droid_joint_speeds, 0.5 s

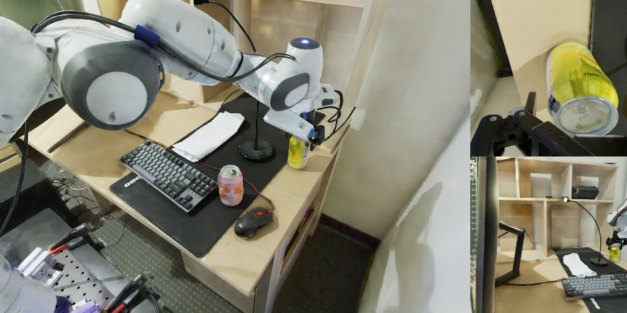R joints -22 55 5 -69 -1 136 -13, 776 -254 92, 21 -2 -98, 14 99 0, 89. Camera 105 -478 624, 61 44 -65, 58 -81 -1

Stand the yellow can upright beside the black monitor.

[0.01, -0.06, -0.01, -0.01, -0.01, -0.06, 0.02, 0.29]
